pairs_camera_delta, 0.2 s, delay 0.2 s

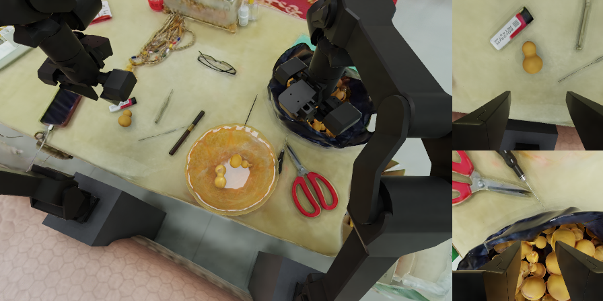R 185 -86 527, 7 41 91, -56 -74 37, 31. L -280 -119 528, 0 39 92, 97 24 -10, 50. Camera 568, -1 -38 -92

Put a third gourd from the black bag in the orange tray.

R: position x=+45 y=-9 z=+26 rotation rx=-0.7 ry=-2.8 rz=-9.6 grip=+1 | L: position x=+0 y=+0 z=+0 rotation rx=+0.1 ry=+0.1 rz=+0.0 grip=-1
